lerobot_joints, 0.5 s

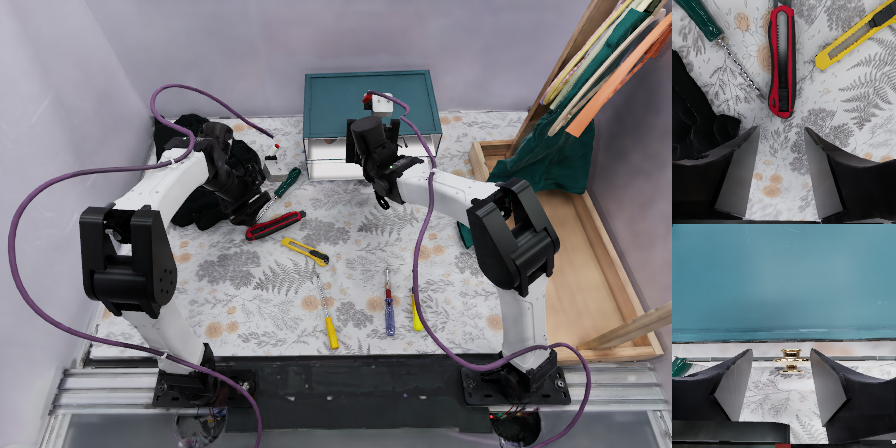R joints 35 119 87 6 31 18, 518 -38 148, 93 2 -37, 1 -100 -5, 63. L joints -6 103 80 -53 21 57, 362 240 100, 18 -38 -91, -90 -43 -1, 45. Camera -129 20 853, 52 2 -85, 0 -100 -3
{"right_j1.pos": 34.7, "right_j2.pos": 119.2, "right_j3.pos": 86.9, "right_j4.pos": 6.3, "right_j5.pos": 30.7, "right_j6.pos": 17.8, "right_grip.pos": 74, "left_j1.pos": -5.5, "left_j2.pos": 103.3, "left_j3.pos": 79.7, "left_j4.pos": -53.3, "left_j5.pos": 21.0, "left_j6.pos": 57.1, "left_grip.pos": 53}

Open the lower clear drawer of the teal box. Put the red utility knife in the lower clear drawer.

{"right_j1.pos": 35.9, "right_j2.pos": 128.7, "right_j3.pos": 72.9, "right_j4.pos": 31.3, "right_j5.pos": 33.4, "right_j6.pos": 14.0, "right_grip.pos": 75, "left_j1.pos": -5.5, "left_j2.pos": 103.3, "left_j3.pos": 79.7, "left_j4.pos": -53.3, "left_j5.pos": 21.0, "left_j6.pos": 57.1, "left_grip.pos": 54}
